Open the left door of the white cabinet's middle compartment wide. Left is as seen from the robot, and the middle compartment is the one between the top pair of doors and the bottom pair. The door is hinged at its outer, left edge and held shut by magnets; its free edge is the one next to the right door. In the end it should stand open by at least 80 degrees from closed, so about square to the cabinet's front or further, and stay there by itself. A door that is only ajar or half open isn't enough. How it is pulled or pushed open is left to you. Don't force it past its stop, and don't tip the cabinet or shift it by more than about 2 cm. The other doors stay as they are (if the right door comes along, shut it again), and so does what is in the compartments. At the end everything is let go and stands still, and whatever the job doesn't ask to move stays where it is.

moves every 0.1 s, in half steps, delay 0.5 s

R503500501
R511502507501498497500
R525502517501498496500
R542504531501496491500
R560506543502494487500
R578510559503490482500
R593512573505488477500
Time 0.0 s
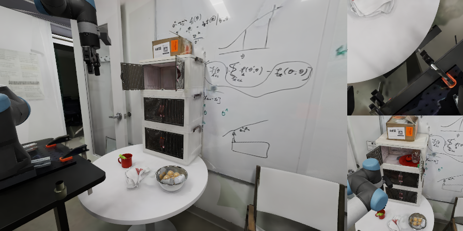C511 R411488417503600500523500403085

R606516587506488473500
R617520601507486470500
R625524613508486468500
R630528626508484466500
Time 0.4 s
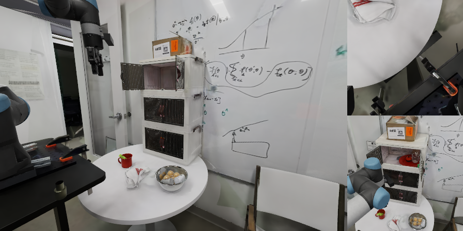C511 R417488421506600501524499403085

R633534637509484463500
R632540646510482461500
R627544656512482458500
R621550663513482456500
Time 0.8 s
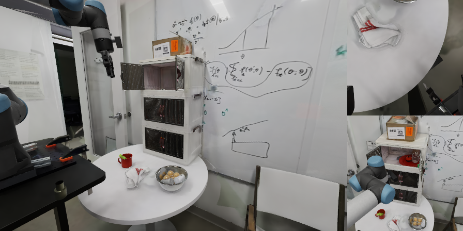C511 R430490431517598504529499404085

R612556668515484455500
R602562671517484455500
R590568671517484455500
R574574669519484456500
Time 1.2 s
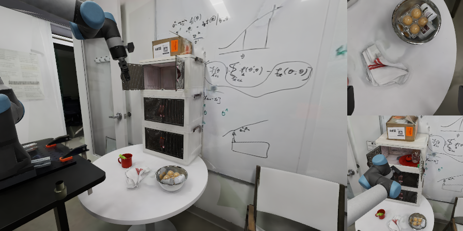C511 R446494448532594509535497407085

R561578665519486456500
R546582660520486458500
R531586652520488458500
R514590640520488460500
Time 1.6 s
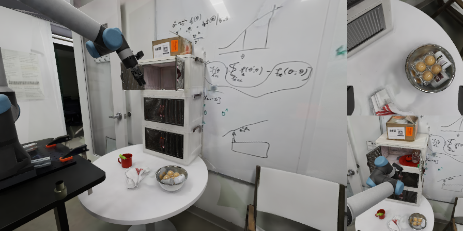C511 R459501468548586518541496409085

R501592630523490461500
R487592616524490463500
R477592602522492465500
R468592588523492467500
